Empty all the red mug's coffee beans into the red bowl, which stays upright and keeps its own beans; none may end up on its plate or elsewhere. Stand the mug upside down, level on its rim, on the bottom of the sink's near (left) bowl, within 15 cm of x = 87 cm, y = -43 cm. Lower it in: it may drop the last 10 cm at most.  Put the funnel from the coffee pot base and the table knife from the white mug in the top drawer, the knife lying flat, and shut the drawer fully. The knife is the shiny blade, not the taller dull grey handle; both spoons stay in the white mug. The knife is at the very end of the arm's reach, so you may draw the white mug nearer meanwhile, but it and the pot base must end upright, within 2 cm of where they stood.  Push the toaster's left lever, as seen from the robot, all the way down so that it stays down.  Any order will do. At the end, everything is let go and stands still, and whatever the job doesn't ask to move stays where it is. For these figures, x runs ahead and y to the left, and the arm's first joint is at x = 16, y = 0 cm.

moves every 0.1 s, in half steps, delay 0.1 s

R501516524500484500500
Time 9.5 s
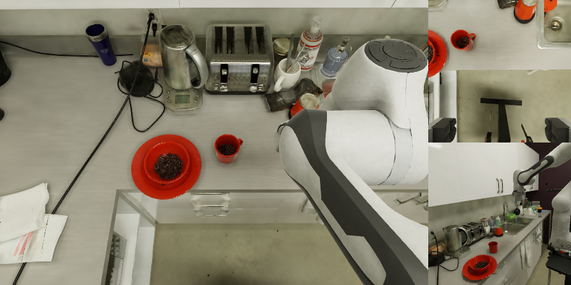C563 R554635310501600500600499502079e554547199

R499532548500468500500
R501544563500462500500
R502542562500462500500
R503536557500464500500
R501536556500464500500
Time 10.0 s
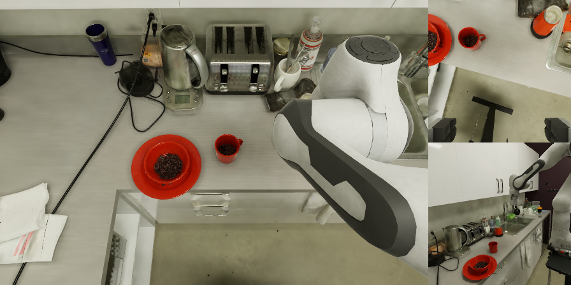C563 R554644322501600500595499533079e555544214

R500538558501464503500
R498540554499464504500
R495542550500466507500
R493542550502466508500
R492542545504468512500
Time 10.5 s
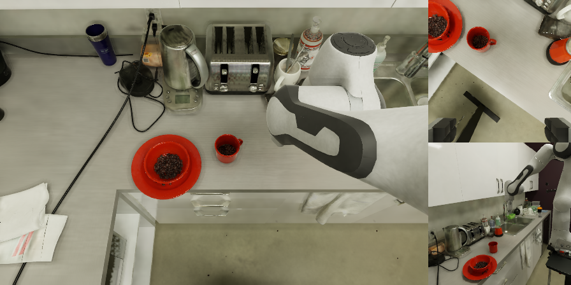C563 R553655336497600501578502563079e555543234

R489542541503470514500
R486544539503468517494
R484544538503468517494
R484546535503470521494
R485546533503472521500
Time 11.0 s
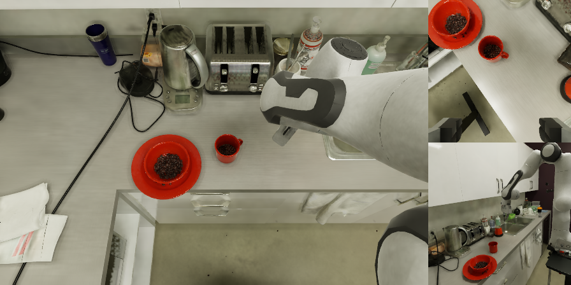C563 R549667345483598500555510583070e552546251

R481546533503472524500
R480546530502472526500
R479546527504472527493
R479546527504472527493
R478548526502472526500
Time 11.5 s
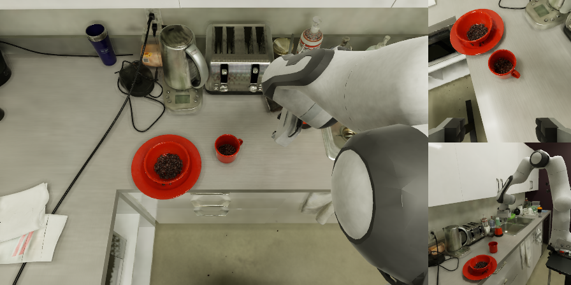C563 R544679352462592495528516595060e551553267

R477548528502474526500
R481546528504474527495
R479546527503472528495
R479546527501472527493
R478548529502472526500
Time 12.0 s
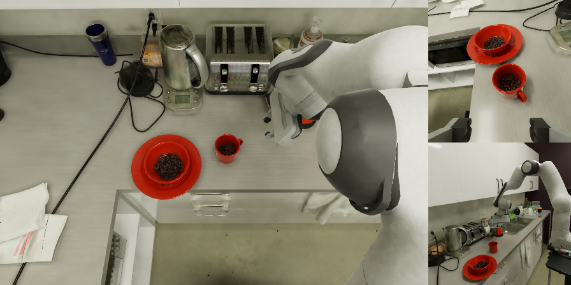C563 R538692358443581484497518598053e554565283

R479546527502474526500
R481546525502474526500
R482546527504472527493
R482548527502472526493
R482542527502474523495
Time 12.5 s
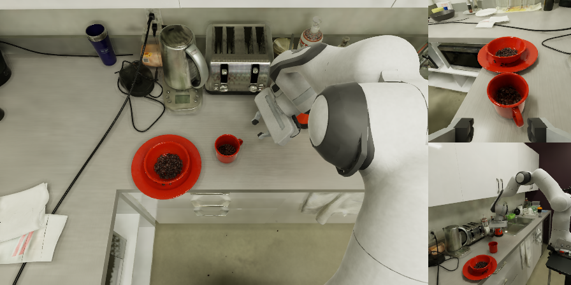C563 R532705364431565468466510594042e559583297

R486534522502478518500
R489526517500482514500
R496514509499490509500
R498514511500492507500
R496512507502492508500
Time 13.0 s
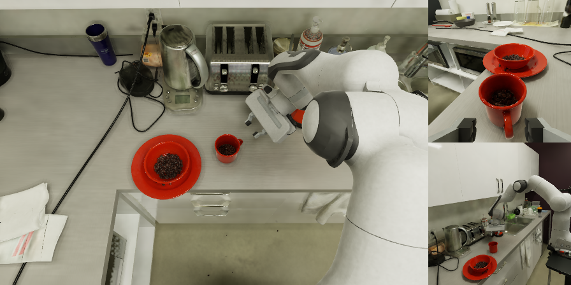C563 R530710367429558461455505589043e562595303

R493516507500492507500
R496516507500492507500
R497512508500492507500
R497510508501492506500
R497514508501492506500
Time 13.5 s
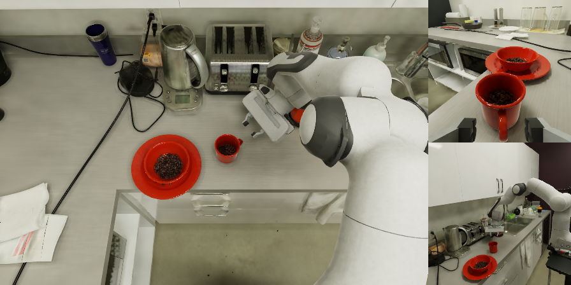C563 R528714368428554456448501586043e563601305

R497508505499496504500
R501504503
hold
hold
hold
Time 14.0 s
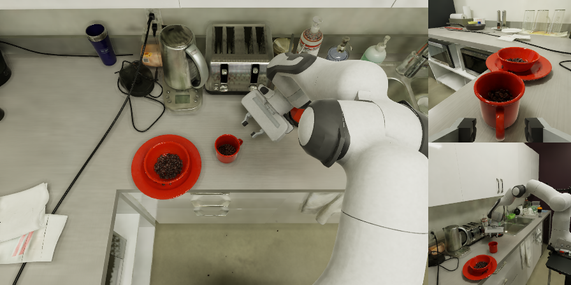C563 R528715369428553455447500585038e563606306

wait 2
R492520494500500500491
R485540490500500500491
R479556488500500500496
R481552489
R483546493503500499492
R484542492503500499495
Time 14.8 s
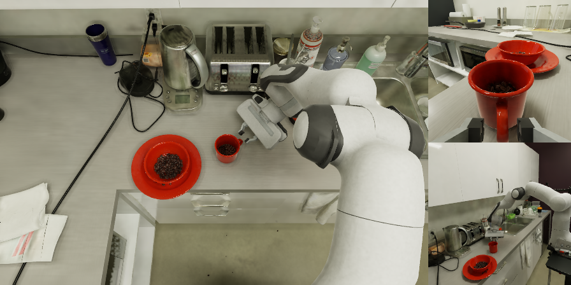C563 R523726366428553455447500585026e563610307

R489528495
R497514493499512502500
R504506491499524502500
R507506478497530508500
R506502477497530515500
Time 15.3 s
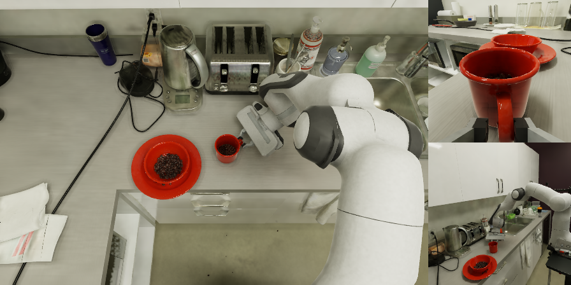C563 R523731362422551464459501591022e565611307

R504500491498516511500
R506502492497514515500
R497500493494516520500
R503504492496514517500
R507504493497512519500
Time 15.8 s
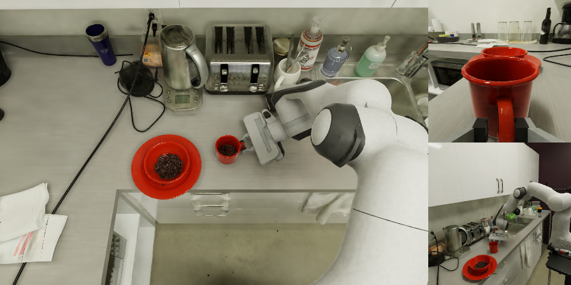C563 R524731359410537475474500596022e573613305

R496496495495514526500
R498504492493518532500
R508508488495518533500
R504502498497510519478
R498500503499502504478
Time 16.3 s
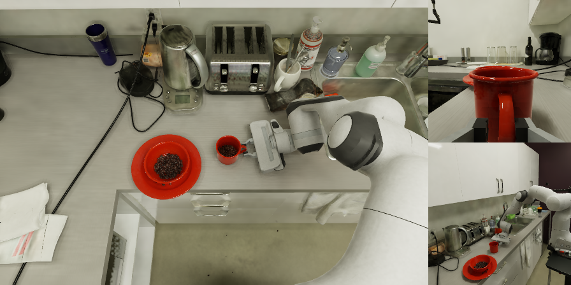C563 R525731357402513486486501599012e581619303

R494498506501498498488
R496500502501500498488
R504502501500502500488
hold
hold
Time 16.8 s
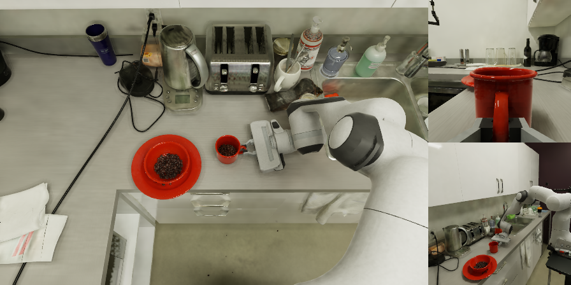C563 R524730358402514486486500599012e581620303

hold
hold
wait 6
R492476494496500499490
R486450488493502500490
R471440478488504497490
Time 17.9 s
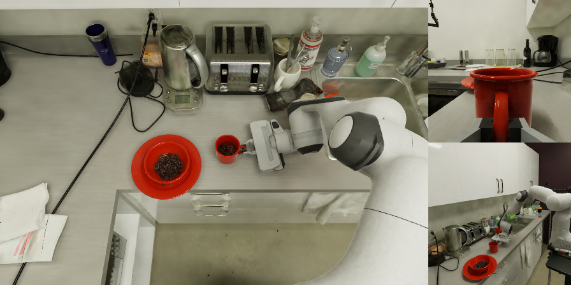C563 R522726357402513486486503599012e581616303

R462448470482508495490
R455458463479510496490
R457458464479510498490
R459458468479508496490
R457462467479508496490
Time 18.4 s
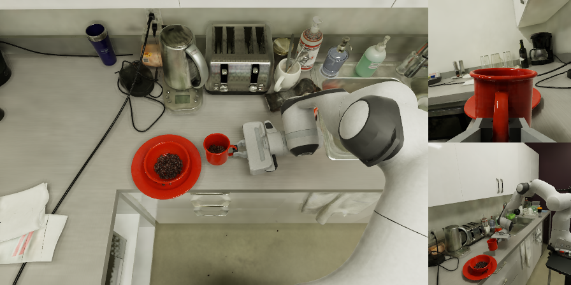C563 R512714349401514491494522597012e578601301

R453472462477510494490
R450476459476510496490
R448484458476510496490
R447486460475510498490
R447490457474510495490
